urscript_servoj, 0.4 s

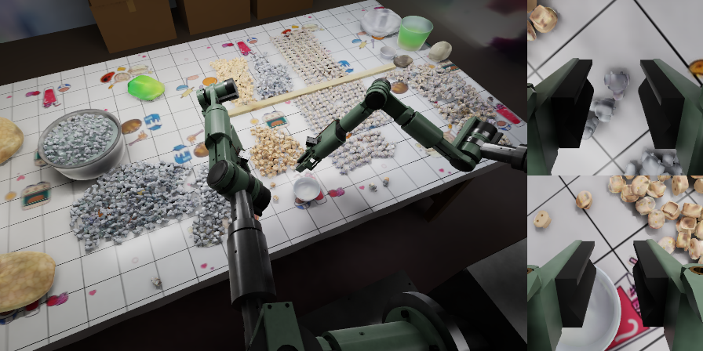R joints 154 -95 -104 -55 38 85 -16, 565 52 88, 19 49 -85, 81 -56 -14, 23. L joints 7 92 -50 -1 -67 89 116, 623 236 52, -20 -24 -95, -76 65 0, 28. Camera 3 437 973, 53 -23 -82, -40 -92 0
servoj([2.6837, -1.6662, -1.8096, -0.9543, 0.6684, 1.4868, -0.2764]) # right
rq_move(176) # right
servoj([0.1218, 1.6044, -0.8654, -0.0227, -1.1673, 1.5532, 2.0287]) # left
rq_move(160) # left

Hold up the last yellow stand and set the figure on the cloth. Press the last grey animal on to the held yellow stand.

servoj([2.6853, -1.7462, -1.8008, -0.6838, 0.7813, 1.0485, -0.6889]) # right
rq_move(177) # right
servoj([0.1269, 1.5983, -0.8658, -0.0278, -1.1727, 1.5542, 2.0346]) # left
rq_move(154) # left
